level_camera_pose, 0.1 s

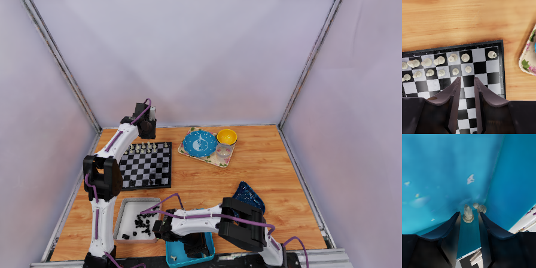R 20 859 156, 42 91 1, 89 -41 20, 27. L -249 750 658, 3 78 62, 100 0 -4, 20. Camera 886, 1 74 67, 100 -1 0
R505715289542591501589459520027 L438688415503578562600500496020

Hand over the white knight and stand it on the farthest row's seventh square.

R505715288543590500588458520028
